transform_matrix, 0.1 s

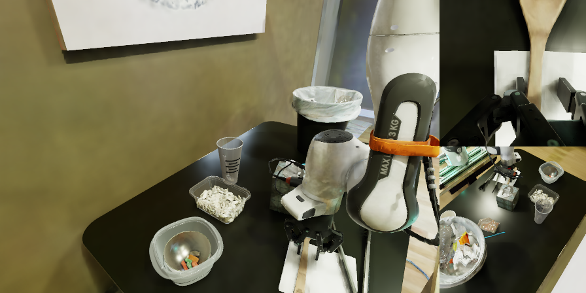R 350 162 14, 0 0 -100, -94 -35 0, 42. Camera 213 624 562, 62 -63 -46, -72 -69 -3
matrix: 0.347 -0.938 0.001 0.350 -0.938 -0.347 0.002 0.162 -0.001 -0.002 -1.000 0.014; gripper: 0.042

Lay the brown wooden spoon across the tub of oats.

matrix: 0.354 -0.935 0.001 0.355 -0.935 -0.354 0.003 0.164 -0.003 -0.002 -1.000 0.011
